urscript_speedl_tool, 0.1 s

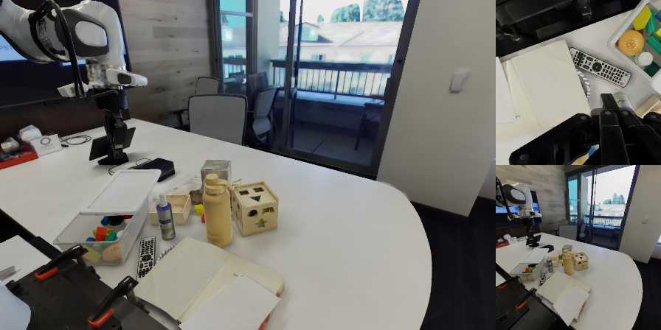R -346 265 630, -1 98 -18, -65 13 75, 0. Camera 653, -1 43 90, 100 1 0

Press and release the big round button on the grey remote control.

speedl(in_tool([-0.028, -0.004, 0.126, -0.09, -0.06, 0.16]), a=5)
rq_move(255)
